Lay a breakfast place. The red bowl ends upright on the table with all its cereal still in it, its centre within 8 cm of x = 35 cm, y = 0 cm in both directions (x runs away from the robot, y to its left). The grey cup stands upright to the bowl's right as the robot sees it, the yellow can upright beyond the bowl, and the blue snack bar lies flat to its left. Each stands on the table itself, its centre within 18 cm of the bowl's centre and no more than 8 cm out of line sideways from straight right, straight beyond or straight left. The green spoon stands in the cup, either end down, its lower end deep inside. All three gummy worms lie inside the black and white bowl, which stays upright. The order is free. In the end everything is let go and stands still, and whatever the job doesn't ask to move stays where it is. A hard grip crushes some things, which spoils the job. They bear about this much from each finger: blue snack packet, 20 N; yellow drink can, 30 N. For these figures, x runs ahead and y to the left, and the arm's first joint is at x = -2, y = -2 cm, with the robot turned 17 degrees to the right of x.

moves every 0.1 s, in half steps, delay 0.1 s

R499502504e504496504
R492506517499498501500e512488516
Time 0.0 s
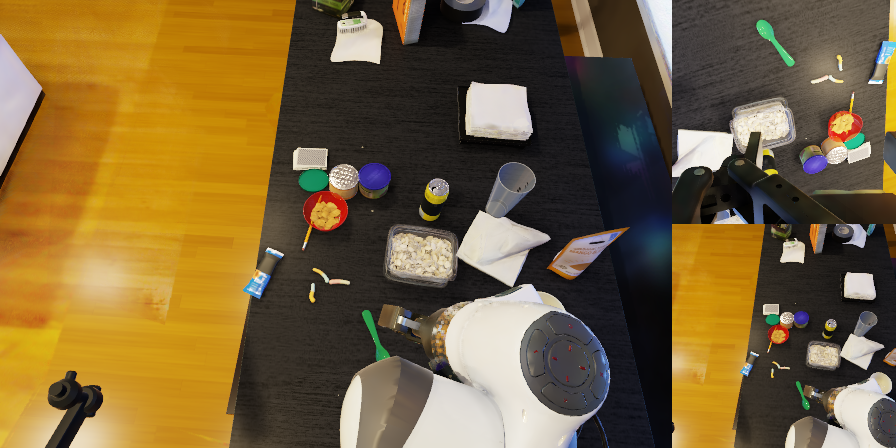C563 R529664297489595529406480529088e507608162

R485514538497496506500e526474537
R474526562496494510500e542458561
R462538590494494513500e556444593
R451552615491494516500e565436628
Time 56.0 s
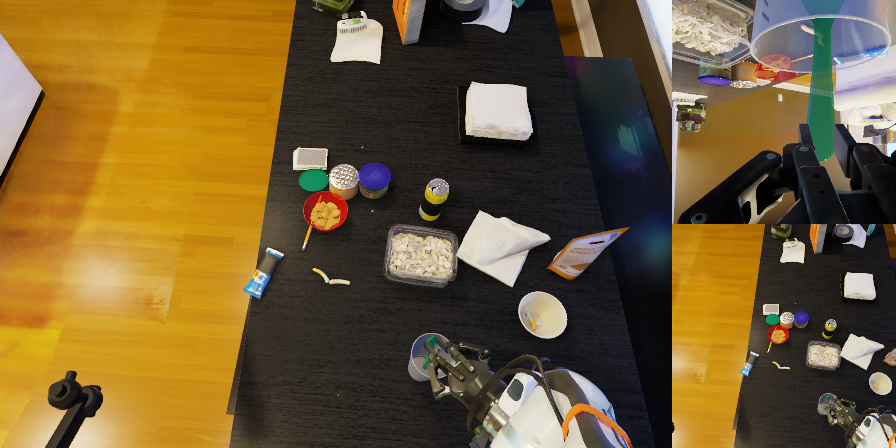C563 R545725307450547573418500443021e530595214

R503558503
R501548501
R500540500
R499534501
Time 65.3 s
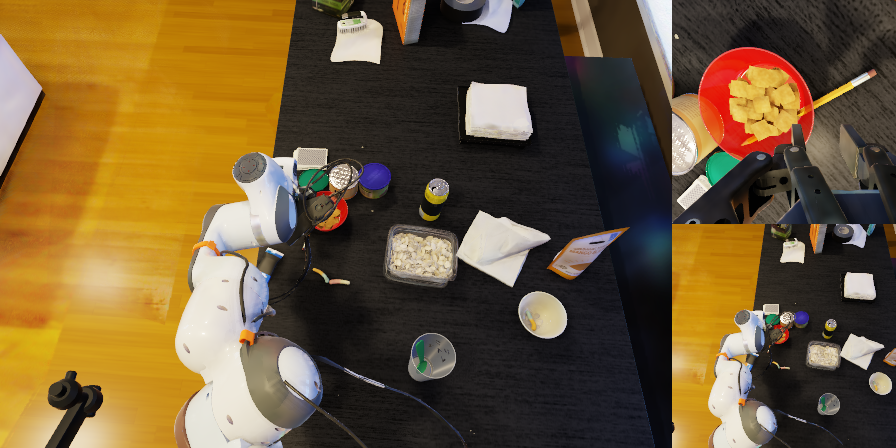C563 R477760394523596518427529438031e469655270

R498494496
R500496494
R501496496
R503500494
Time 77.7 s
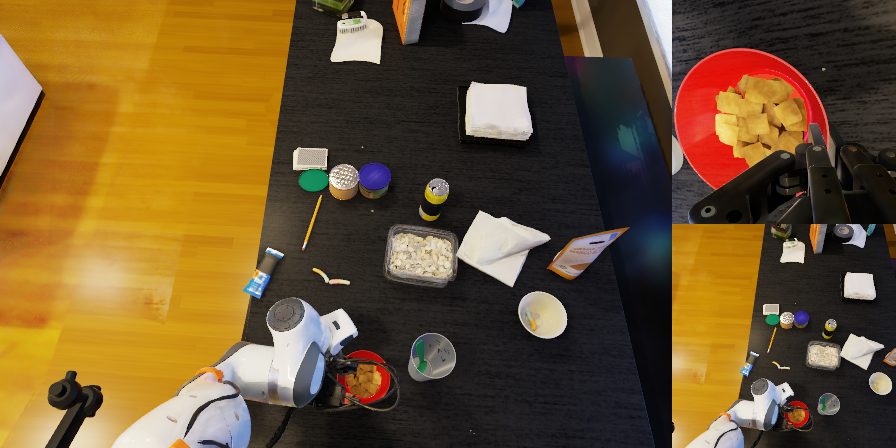C563 R501773299528595487407530519007e458625233

R494478527504502501521
R484448536506502500512
R477418541507502501500
R461410562509504502500
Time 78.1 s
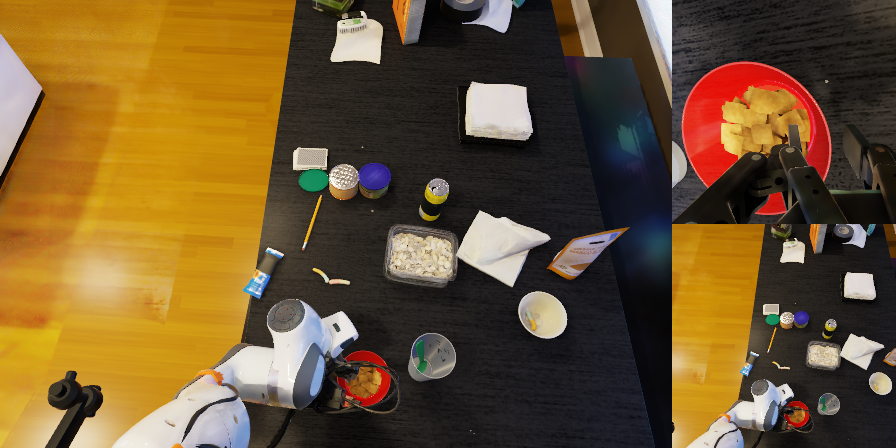C563 R501772297528595484407531519036e458625231

R448416579510506507500
R444430589512510508500
R445446604513510506500
R444456614513512506500
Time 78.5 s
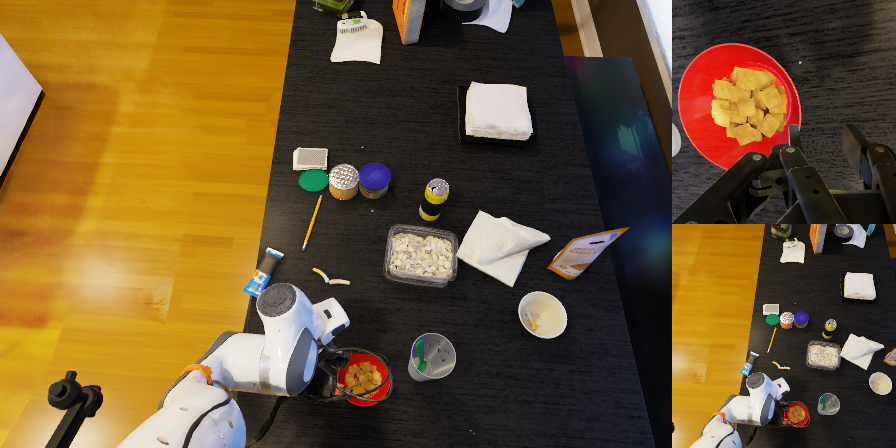C563 R495764302524596485406527519036e460621227

R443466618513512506500
R443474624512512505500
R442482625513512504500
R442488628513512504500
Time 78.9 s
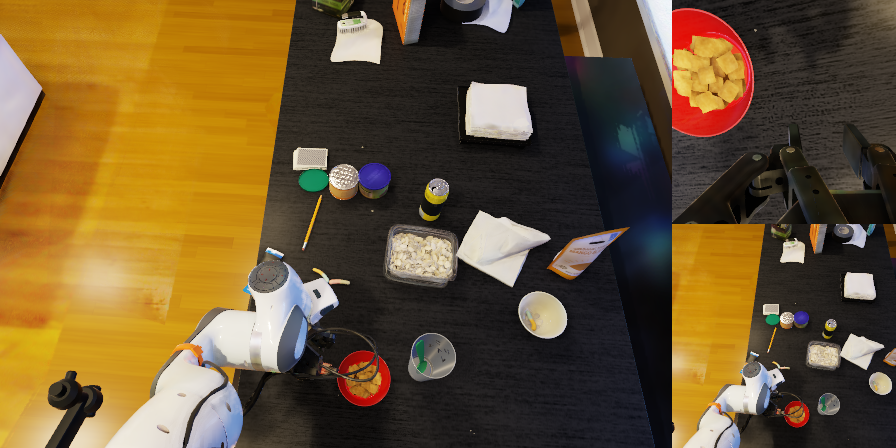C563 R485760313517598488405519523036e461620230

R462492603511512499500
R462498603511512499500
R459502606511512499500
R448504618511512502500
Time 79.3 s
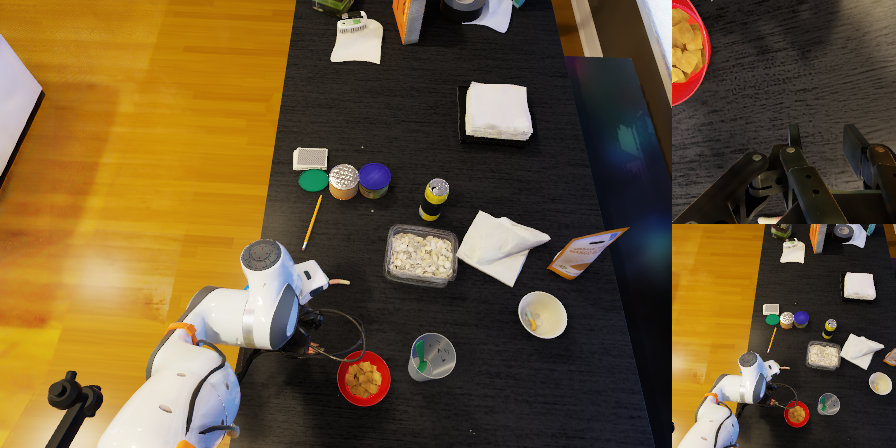C563 R477758323512599490404515526036e461622235

R462504600511510499500
R462504603510512501500
R458506604510512501500
R448506615510512501500
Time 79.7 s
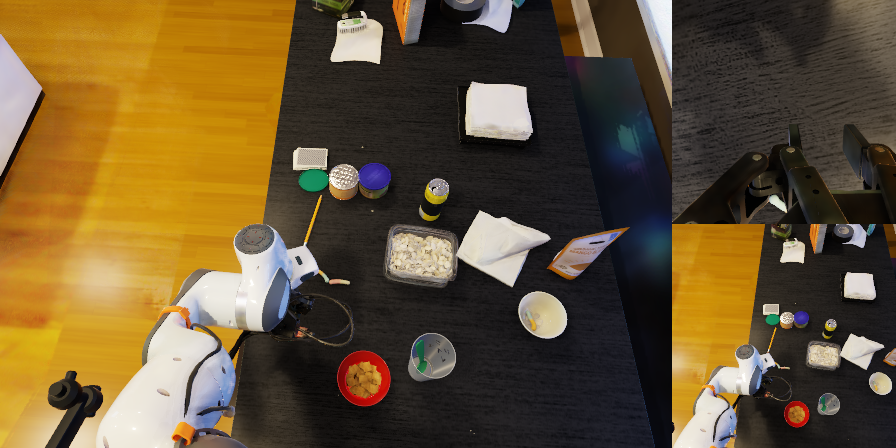C563 R471759331509599492405511528036e461626239

R461504597508512500500
R462506600508512500500
R456508603510512501500
R451510609510512501500
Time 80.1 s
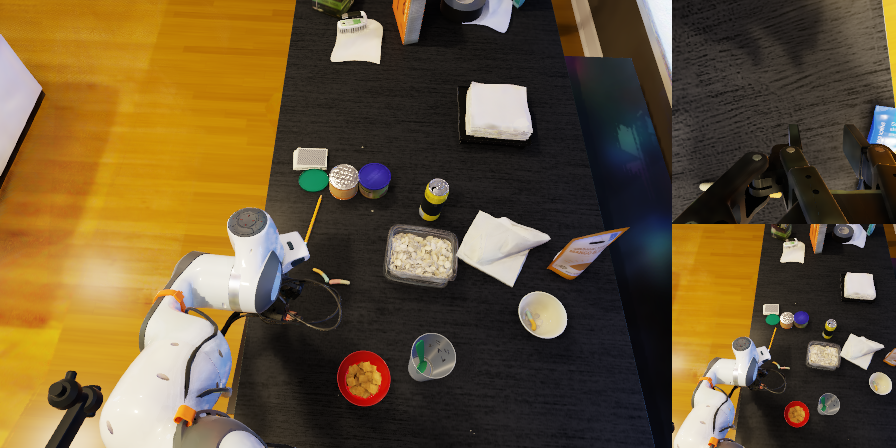C563 R464758341505600494405507531036e460630244

R461510594508510500500
R467512588508510500500
R472512579506510500500
R473512575506510500500
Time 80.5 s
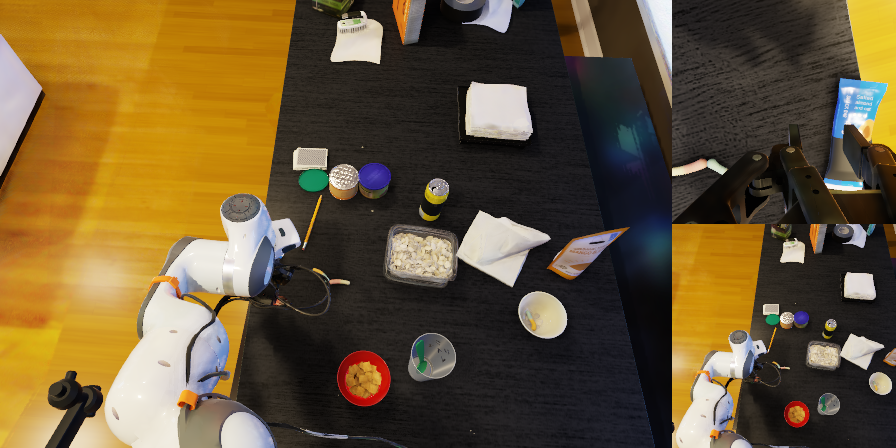C563 R457759350502600496406503533036e460635249

R477510571506510500500
R481510563507510498500
R483510558505508497500
R486510552505508497500
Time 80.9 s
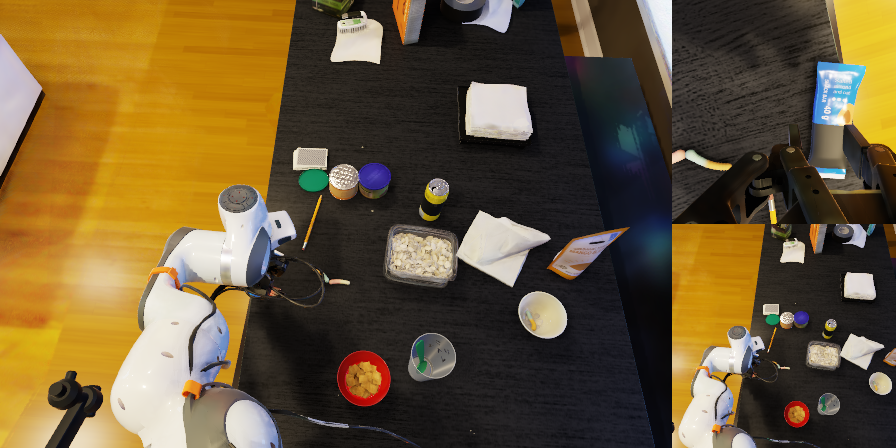C563 R454759356500600497406500535036e460638252

R487510550505508497500
R489510549504508498500
R489510549504508498500
R493510544503508497500
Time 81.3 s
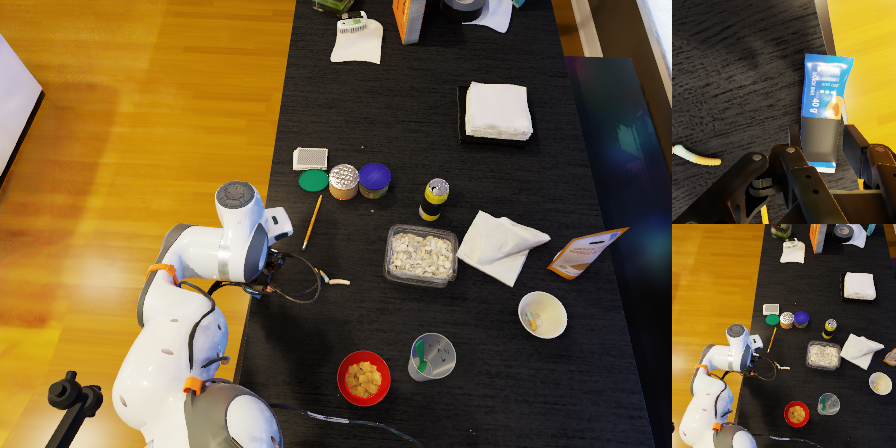C563 R452759359499600498406499535036e460639253

R495510539504508496500
R499512534504508496500
R499512531504506496500
R500510530504506496500
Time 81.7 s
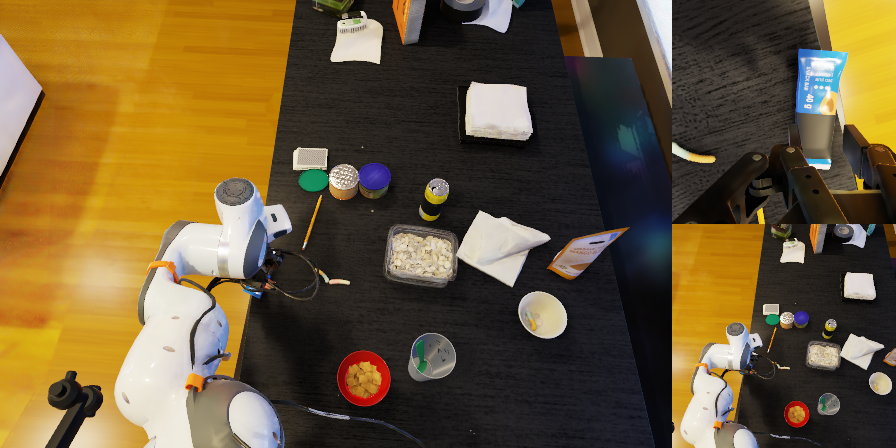C563 R451759360498600498407499536036e460641254

R500510530504506496500
R500508527504506496500
R500506521
R499502513
